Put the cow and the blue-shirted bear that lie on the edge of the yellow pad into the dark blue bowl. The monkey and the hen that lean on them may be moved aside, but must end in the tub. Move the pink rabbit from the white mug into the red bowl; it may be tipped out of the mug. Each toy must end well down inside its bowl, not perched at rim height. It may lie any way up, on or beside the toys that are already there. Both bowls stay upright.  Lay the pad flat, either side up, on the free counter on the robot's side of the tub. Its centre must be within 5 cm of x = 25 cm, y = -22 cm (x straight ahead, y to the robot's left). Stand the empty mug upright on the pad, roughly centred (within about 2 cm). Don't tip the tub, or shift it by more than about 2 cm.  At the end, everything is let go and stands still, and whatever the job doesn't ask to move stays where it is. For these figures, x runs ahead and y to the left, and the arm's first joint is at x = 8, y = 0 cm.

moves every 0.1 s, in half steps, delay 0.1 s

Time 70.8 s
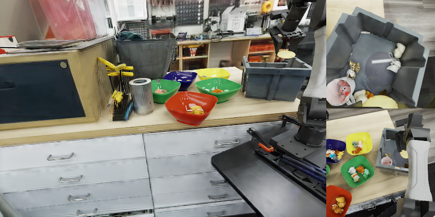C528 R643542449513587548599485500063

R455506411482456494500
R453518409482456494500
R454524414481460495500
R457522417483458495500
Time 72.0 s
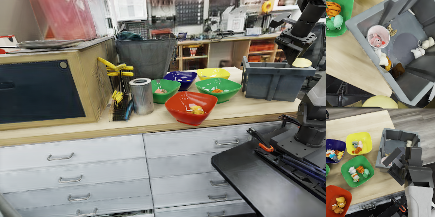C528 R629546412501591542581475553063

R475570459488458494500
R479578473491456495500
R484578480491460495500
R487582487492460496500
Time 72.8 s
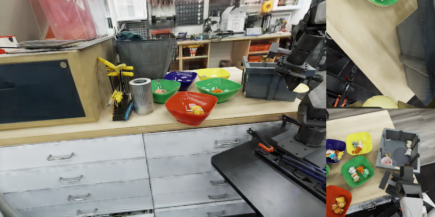C528 R625569401492595531555478580063

R505592532496462495500
R508592532495472497500
R508582529497482500500
R506570526500488500500
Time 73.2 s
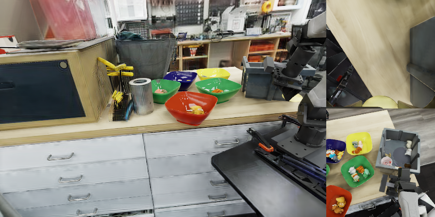C528 R625582404490596528541479589063

R505552519500492500500
R502548512
R501546507
R498548501492498503500
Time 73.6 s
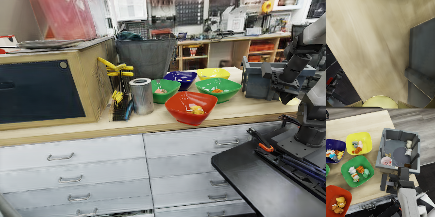C528 R627587409491595530538475589063

R498548497492498503500
R497540492492498503500
R495540491491498505500
R495542491491498505500
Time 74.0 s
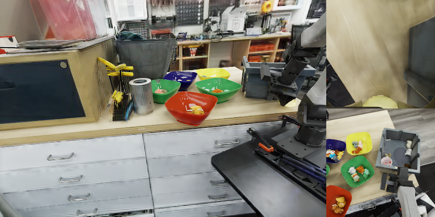C528 R627590411491595531538474589063

R495544491491498505500
R496540488491498505500
R494536487491500505500
R493532485491500505500
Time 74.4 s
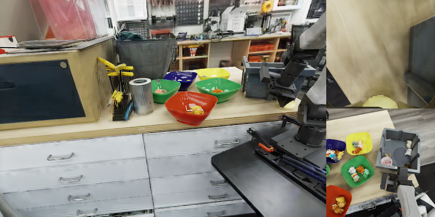C528 R628592412491595531538474589063

R492530481489500506514
R491530479488500504511
R491530479488498504507
R492526481489500506500
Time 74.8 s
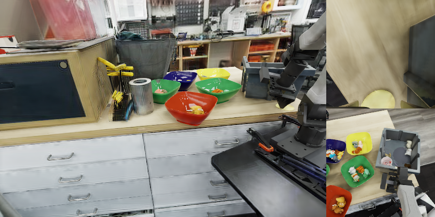C528 R628593412491595531538475589075

R494516487492500503500
R496504495
R498502497
R498502497
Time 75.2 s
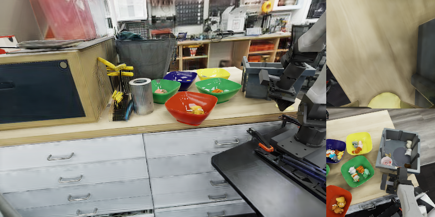C528 R627595410489595528538478590074

R498502497
R498502497
R499502496
R498502497
R498502497
R498502497
R498502497
R499502496
R498502497
R498502497
R499502496
R498502497
R498502497
R492462481
R485420466
R476384457501514504500
R471360464508526507500
R473366478507540512500
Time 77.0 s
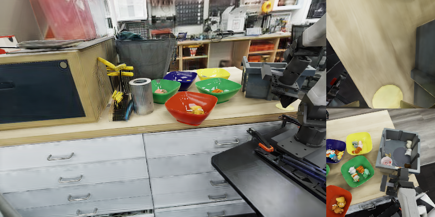C528 R626586406490595529541477588074

R469382481504548518500
R469396486499552521500
R473396491502554522500
R477396500503554520484
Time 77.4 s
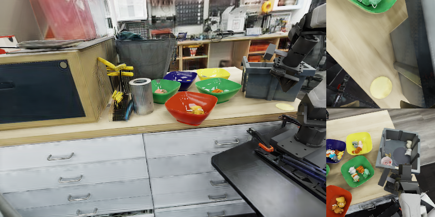C528 R624569408491592537560475576074

R481398508505556519484
R484408518503556520483
R490420526501556520495
R497436535497558518483
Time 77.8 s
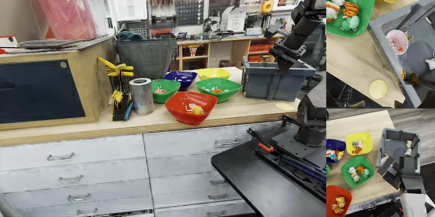C528 R622553414492589546579478557047

R500444541498558517494
R501452550498558517491
R506458556500558516500
R510468564500558516500
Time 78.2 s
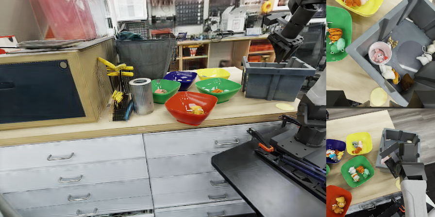C528 R622545424495587549593486535034

R511478568500558516500
R509496569497558515500
R507510573498558514500
R504506550499544508500
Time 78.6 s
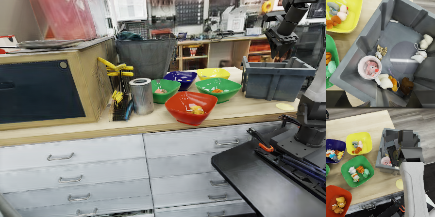C528 R624545436500588548599495509033

R501520543499540506500
R501530540498538504500
R500536546500538503500
R501544540496528501500
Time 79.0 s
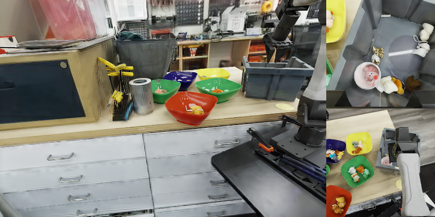C528 R624552441503590543600501491033

R502538532496520498500
R501530524496514498500
R502524519495510497500
R501520517496508495500
